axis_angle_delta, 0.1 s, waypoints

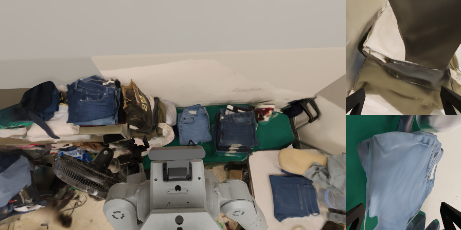R 332 -115 65, 90 8 -42, 42 4 91, 89. L 355 237 240, 92 -2 -39, 10 -95 29, 89. Camera 51 3 1490, 34 0 -94, -4 -100 -2

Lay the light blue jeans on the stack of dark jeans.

right position: 0.0 0.0 -1.2; rotation: 0.89 -0.17 -0.43 0.9
left position: 0.0 0.0 0.2
